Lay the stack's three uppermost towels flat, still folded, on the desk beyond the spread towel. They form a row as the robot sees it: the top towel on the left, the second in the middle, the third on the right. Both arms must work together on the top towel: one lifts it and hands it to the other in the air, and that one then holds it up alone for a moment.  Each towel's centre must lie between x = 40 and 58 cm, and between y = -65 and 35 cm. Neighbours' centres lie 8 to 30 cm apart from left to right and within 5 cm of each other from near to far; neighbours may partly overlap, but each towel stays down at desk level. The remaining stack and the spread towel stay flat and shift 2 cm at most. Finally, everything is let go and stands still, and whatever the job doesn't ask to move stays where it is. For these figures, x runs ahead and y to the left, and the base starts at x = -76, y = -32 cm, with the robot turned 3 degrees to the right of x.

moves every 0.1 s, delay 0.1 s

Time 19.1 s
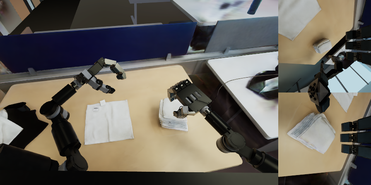C549 R550650352502599516491517402064e648635260 L471616359566566466525524594085e446625273 E500548

Re501502501 Le501502501
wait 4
R498525502500500500492
R498527502500500500492
R501538504503500497500
R498551505501500500491
R500560507502499497493
R499532505
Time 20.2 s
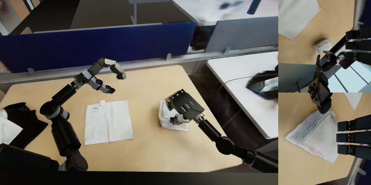C549 R549674354501599515491515402048e649634265 L471616359566566466525524594085e446625273 E500548

R500507503
hold
hold
R500501500
R500502500
R500503500
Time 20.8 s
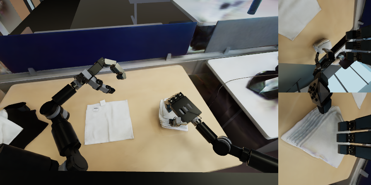C549 R549676354502599517491517402047e648634267 L471616359566566466525524594085e446625273 E500548

R500503500
R500503500
R500503500
R500502500
R500502500
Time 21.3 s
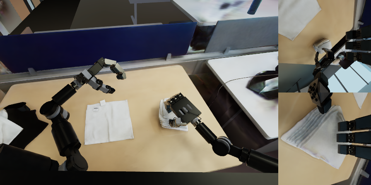C549 R549678354502599517491517402047e648634267 L471616359566566466525524594085e446625273 E500548

R500503500
R500503500
R500502500
R500503500
R500503500
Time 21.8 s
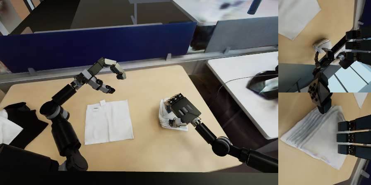C549 R549678354502599517491517402047e648634268 L471616359566566466525524594085e446625273 E500548

R500500500
R500500500
hold
hold
R498502502500500500489
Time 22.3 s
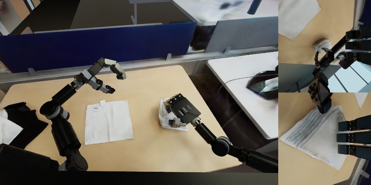C549 R549679354502599517491517402047e647634268 L471616359566566466525524594085e446625273 E500548

R497504504500500500489
R496504504500500500491
R497504505500500500488
R497505505500500500491
R496504505500500500488
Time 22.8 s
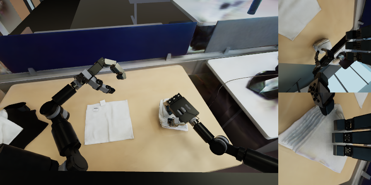C549 R547681357502599517491517402011e646635269 L471616359566566466525524594085e446625273 E500548

R497502502500500500491
R499501501500500500487
hold
hold
hold
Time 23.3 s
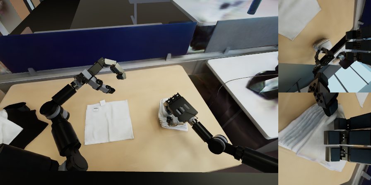C549 R546681357502599517491517402000e645635270 L471616359566566466525524594085e446625273 E500548

R500498500
R500496501
R501490504
R501485507499500500500
R501478512497500502500
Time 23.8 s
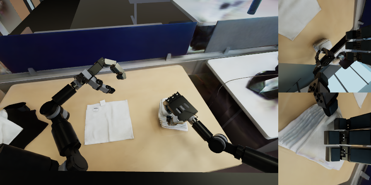C549 R546676359501599515491515402000e644635270 L471616359566566466525524594085e446625273 E500548

R501474515496501503500e497502498
R502468522496502504500e492504498
R502464526495502506500
R502461529494501509500
R501462529493500511500
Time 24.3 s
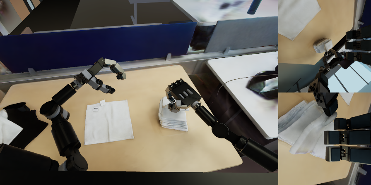C549 R548660371493599508488507401000e644634274 L471616359566566466525524594085e446625273 E500548

R501464530493498514500
R500465530492497518500
R505470530495497515500e531466546
R505481519498499509500
R507482520499498509500
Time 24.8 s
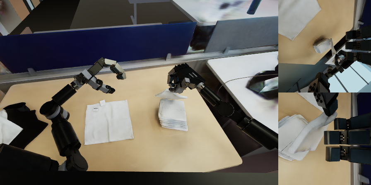C549 R548644385468595497491494401000e648626288 L470616359567566466524524594085e446625273 E500548

R500477518496495518500e520466534
R500475519497494519500
R492478511498494516500
R485482503498494513500
R475486492497494511500
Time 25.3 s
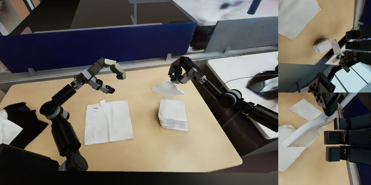C549 R544633390439577483507483402000e651617300 L471616359566566466525524594085e446625273 E500548

R470489487497495509500
R461492477496495507500e479521495
R456494471496495504500e474527488
R455498466496495502500
R455498466497495502500
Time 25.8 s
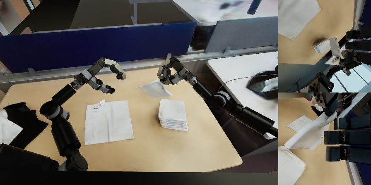C549 R524629378434571474516479404000e641624299 L471616359566566466525524594085e446625273 E500548

R459497470497496503500
R465498474497497502500
R473498480497497502500
R477498483498498502500
R485499490
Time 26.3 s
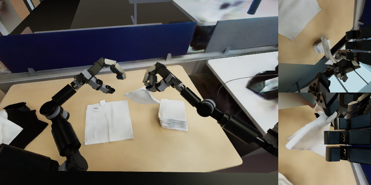C549 R507627366434568468522477405000e630632294 L471616359566566466525524594085e446625273 E500548

R491500493499499501500
R497500497
hold
hold
hold
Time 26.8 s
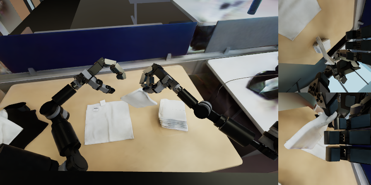C549 R505627364433567467523476406000e627634293 L471616359566566466525524594085e446625273 E500548

hold
hold
hold
L508508500
L516515500
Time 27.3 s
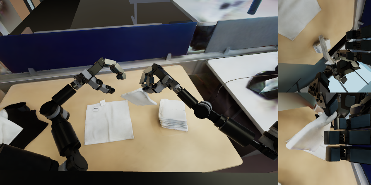C549 R505627364433567467523476406000e627634293 L473617360566567467524523594085e446626270 E500548

L528524499499500500494e500505480
L537531500499500500494e498506476
L532529499
L523521500
L516513500500500499496e492508491
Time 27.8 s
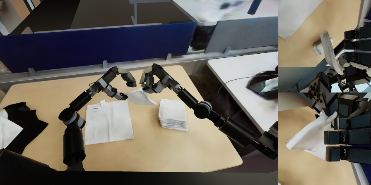C549 R505627364433567467523476406000e627634293 L487630360566567466524524594075e446626264 E500548

L511509500e486512491
L508506502500500500482
L509502503500500500480
L510500503500500500485e491507498
L510500504500500500479e487510497
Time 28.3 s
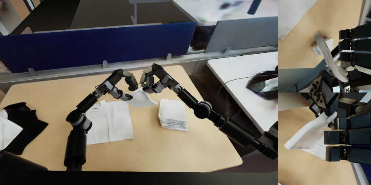C549 R505627364433567467523476406000e627634293 L492632361566567466525523594030e444628262 E500548

L509502504500500500484
L510501504500500500479
L506500502500500500491e493505499
L502499501500500500487e491506498
hold
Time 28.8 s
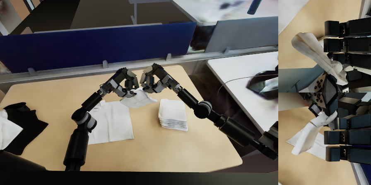C549 R505627364433566467523476406000e627634293 L496632362566567466525523594000e441630262 E500548

hold
hold
hold
hold
hold
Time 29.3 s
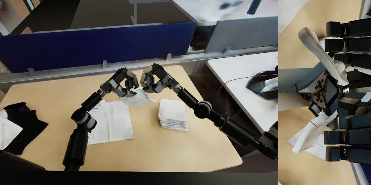C549 R505627365433567467523476406000e627634293 L496632362566567466525523594000e440631262 E500548

hold
hold
hold
R503499499499500500518
R507498498499500500518
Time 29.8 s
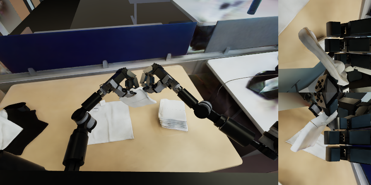C549 R505627364433566466523475406011e628634292 L496632362566567466525523594000e439632262 E500548

R510497498500500500526 Le485510497
R510497498500500500517 Le480513497
R515495499500500500508 L499502499
R519493499
R535488499500500499509 Le481510499
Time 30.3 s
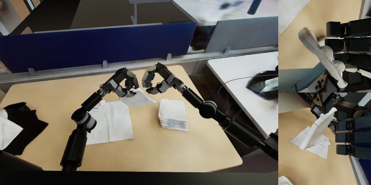C549 R512624363433566466523476406040e634633289 L496632362566567466524523594000e435634261 E500548

R549483498500500499508 Le477513499
R554493494502504495506
R553505488504507490500
R550517479504509487500
R550523477505511485500 Le482509500
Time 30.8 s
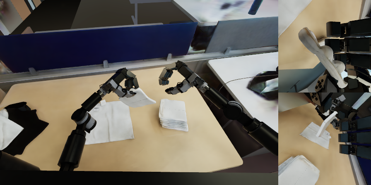C549 R539622359440576476512479403052e649630273 L496632362566567466524524594000e431636262 E500548

R549527474504511484500 L493501506500498500500e479509503
R549527474505511483500 L484503512499497500500
R549526475505512484500 L469504522499494500500
R548526475505512484500 L457506530500491501500
R548525475505511483506 L453506534500489500500
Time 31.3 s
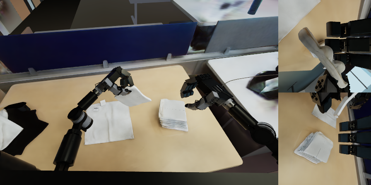C549 R564635345463593495486489402052e654627240 L484634370569567471516524596000e424639264 E500548

R548525475505511483506 L453506534500490500500
R549525475506511484500 L452506534499490500500
R549525475506511484500e515462460 L451506535499490500500
R548524476506511484500 L451506535500490500500
R546523476505511485500 L451505536500489500500
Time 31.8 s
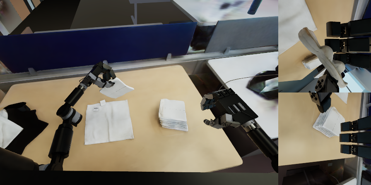C549 R590647333493599511466508406058e660612217 L459638388573567484498525597000e418640273 E500549

R535518482504508488500 L452505536499489500500
R523512488503506492500 L452505536500490500500
R510505494501503497500 L451505536500490500500
R502501498e502497500 L450504536500490500500
L451504536500490500500
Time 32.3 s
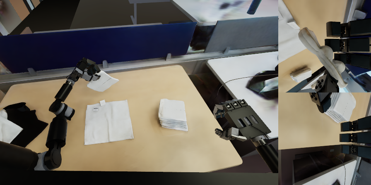C549 R601652327507599515459516410058e659605208 L434641407574567498480526595000e414638285 E500548

L450503536499489500500e491489530
L450504536499489500500e491487531
L451505536500490500500
L455507534500491500500
L459510533500492500500
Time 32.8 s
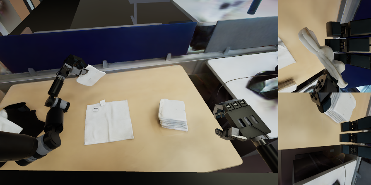C549 R601652327507599515459516410058e660605209 L409646425573567511463527589000e407630301 E500548

L467515529500496500500
L472517526
L476519522
L478519519
L491515504
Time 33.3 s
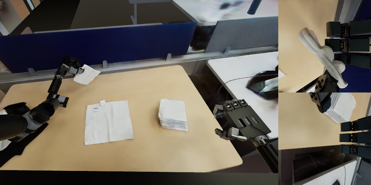C549 R601652327507599515459516410058e660604209 L398658437572568513459527587000e395618318 E500548

L503510492500501499500
L509518484498502501500e499502495
L510519480498502502500e501500493
L510517482498501504500
L510519485498501506500
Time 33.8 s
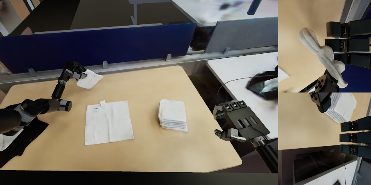C549 R601653327507599515458516410058e660604209 L405664430572568511462526589000e391614320 E500548

L511520490499501511500
R500504500 L509522494499500517500
R500503500 L510522494499500519500e537533469
L510522494499500519500e538536467
R500505500 L515526492500501524500e527524476
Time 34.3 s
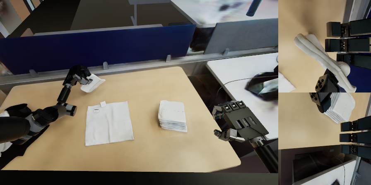C549 R603654329507599515459517410058e662605212 L415673428553584513458513590000e403621315 E500548

R500503500 L514523493502502526500
L511521494504503526500
L511520494504503525500
L509519494506503524500
L509519493507504524500
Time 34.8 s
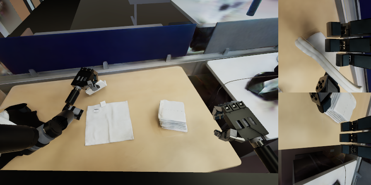C549 R603655329507599515459516410058e662605212 L424683425509598520462485591000e413626307 E500548

L505515495505503517500
L502512497502502511500
L497507497501501506514
L494504496500500503510
L493504493499499502524
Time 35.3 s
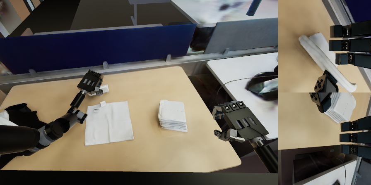C549 R603655329507599515459516410058e662605212 L427686423493596526469473591015e414628305 E500548

L493505489499499501518
L495509486496500500515
L497514484493500500508
L499515480493500500507
L501514477494500500500
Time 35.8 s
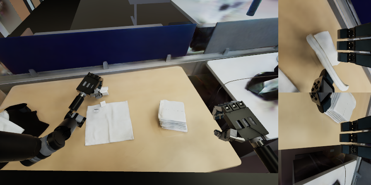C549 R603655329507599515459516410058e662605212 L427689415495598520469480593045e418632295 E500548

L503503474497499500500
L505494472
L504471475499500501505
L502453478
L496447478497497502500
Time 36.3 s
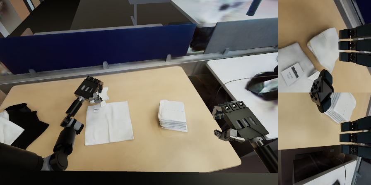C549 R603655329507599515459516410058e662605212 L430678401496598517468483593051e426637277 E500548

L493447476494493500500e511503465
L487447475492490498510e509501471
L483448474491489498509
L485461481493491500500
L489473488496494501500
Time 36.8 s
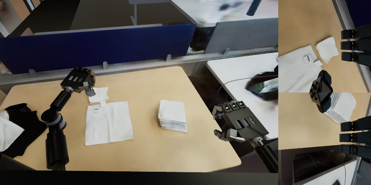C549 R603655329507599515459516410058e662605212 L425652388500600502454498589058e432637264 E500549

L496486495e498502499
L499493501e490506497
L501496503
L501495503
L501495503
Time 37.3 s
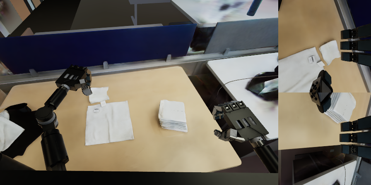C549 R603655329507599515459516410058e662605212 L423650386499600500452500588059e434636264 E500549

L501497502
hold
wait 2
B501502506
B501504511
B501506516
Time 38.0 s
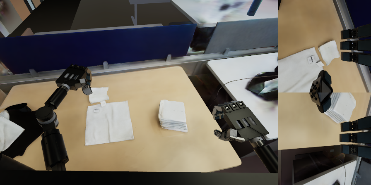C549 R603655329507599515459516410058e662605213 L423649387499600500452499588059e433636263 E500549

B501507519
B501508521
B501508522
B501508522
B501508522
